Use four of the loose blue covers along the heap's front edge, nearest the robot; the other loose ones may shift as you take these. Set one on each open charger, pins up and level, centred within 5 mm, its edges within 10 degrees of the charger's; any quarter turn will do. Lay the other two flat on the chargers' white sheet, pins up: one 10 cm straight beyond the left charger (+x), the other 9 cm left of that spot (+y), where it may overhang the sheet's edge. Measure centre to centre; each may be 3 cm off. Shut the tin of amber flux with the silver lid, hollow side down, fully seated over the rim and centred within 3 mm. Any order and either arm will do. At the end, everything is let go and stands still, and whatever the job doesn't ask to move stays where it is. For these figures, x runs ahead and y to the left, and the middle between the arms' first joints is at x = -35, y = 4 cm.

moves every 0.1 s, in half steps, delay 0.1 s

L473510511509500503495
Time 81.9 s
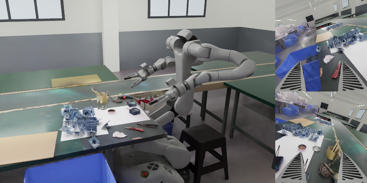C520 R477660747415538463451474583120e637617779 L522653627413538469479529593119e670592623

L448518522519502507495
L441512517516502508490
L438510518519502507490
L433514521521502507490
L427514521521502507490
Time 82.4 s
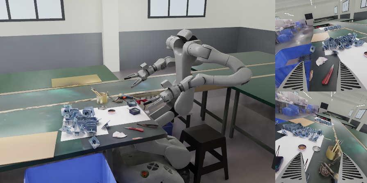C520 R477660747415538463451474583120e637617779 L512657632411539476479512597104e663604620

L452506510513500505490
L450502508511500506490
L442516520518500504490
L429516519521500506490
L451502506513500505490
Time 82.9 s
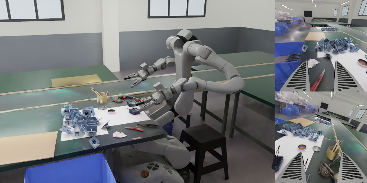C520 R477660747415538463451474583120e637617779 L498661637410540483480496598083e653618617

L450504508513500505490
L442516520518502502490
L429516521522500504490
L452504509514500503490
L452506509514500503490
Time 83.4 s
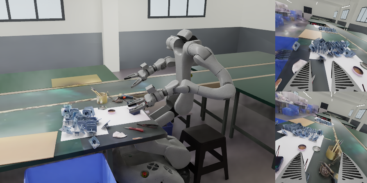C520 R477660747415538463451474583120e637617779 L485664641409540490481480596063e641629618

L442516520518500502490
L430518524521500501490
L452506510514500503490
L452504510515500501490
L441516522519500500490
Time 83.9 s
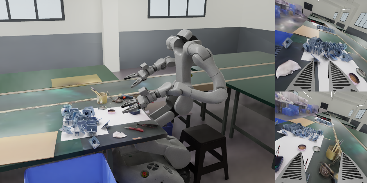C520 R477660747415538463451474583120e637617779 L473668644408540496481467592042e631638620

L428516523521500501490
L453508513515500501490
L453506513513500498490
L443516524518500498490
L429516526522498499494
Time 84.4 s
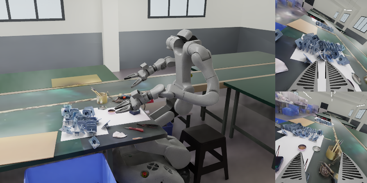C520 R477660747415538463451474583120e637617779 L460672648409541502481454587022e619644623

L452508517515500499500
L452506517515500499500
L441514522518500498500
L430518528520500497500
L453508517513500498500
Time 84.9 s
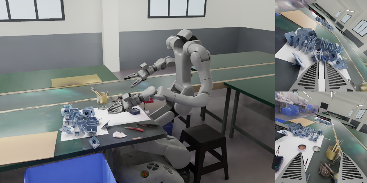C520 R477660747415538463451474583120e637617779 L446676652410542508479442578018e605648626

L453506519513500498500
L442514526518500496500
L435514528521500495500
L453506519514500496500
L462504518511500498500
